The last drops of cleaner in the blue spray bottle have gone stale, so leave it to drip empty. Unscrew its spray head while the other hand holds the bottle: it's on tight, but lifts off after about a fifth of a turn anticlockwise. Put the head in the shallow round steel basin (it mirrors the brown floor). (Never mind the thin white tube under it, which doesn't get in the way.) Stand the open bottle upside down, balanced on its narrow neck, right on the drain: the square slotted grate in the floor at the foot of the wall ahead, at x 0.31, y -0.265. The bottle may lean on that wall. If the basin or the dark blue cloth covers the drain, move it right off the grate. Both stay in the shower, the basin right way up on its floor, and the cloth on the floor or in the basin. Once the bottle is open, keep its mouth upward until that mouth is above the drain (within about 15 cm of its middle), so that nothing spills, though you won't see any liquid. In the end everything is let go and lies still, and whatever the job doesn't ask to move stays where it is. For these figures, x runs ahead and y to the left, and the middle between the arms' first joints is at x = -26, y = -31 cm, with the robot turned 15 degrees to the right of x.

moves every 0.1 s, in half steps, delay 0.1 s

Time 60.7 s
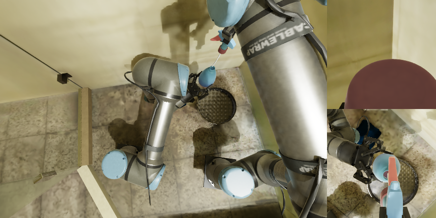C574 R545613342497600500563502577015 L546682343576458549446500584081

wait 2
R503512503 L487504503497496500490
R504524505497500500490 L473508504497492500490
R509560508 L436516511496480501490
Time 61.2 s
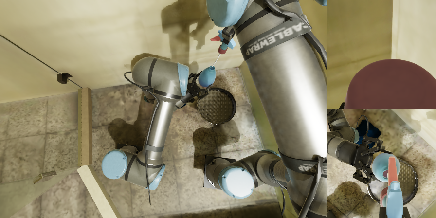C574 R545614342497600499563502577015 L545682344576458551445500583081

R515584511496502498490 L410522517495474504490
R521618513 L377530524492464506490
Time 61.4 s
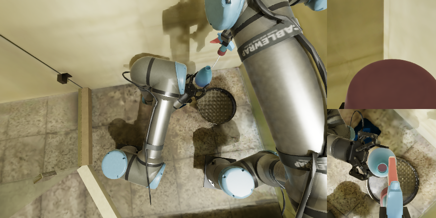C574 R546619343497600498564503577015 L539684345572459556439501580081

R524628514496502498490 L361532526489460506490
R527642511 L350536525489456506490
